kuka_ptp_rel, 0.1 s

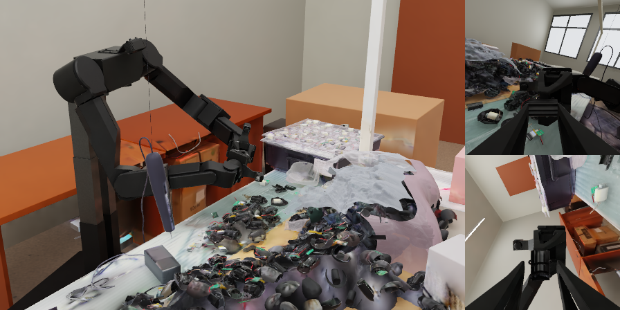R joints -28 2 24 -72 -111 -22 67, 459 77 144, -2 100 2, -28 2 -96, 41. L joints 30 -39 -53 76 55 -41 19, 454 100 146, 42 -89 17, -89 -37 25, 36. Camera 1032 -1606 804, -32 88 -34, 94 34 0

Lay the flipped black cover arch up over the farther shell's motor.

R: PTP_REL {A1 0.03, A2 0.85, A3 -0.57, A4 0.15, A5 -0.36, A6 0.19, A7 1.20}
R: GRIP(41.9)
L: GRIP(30.5)
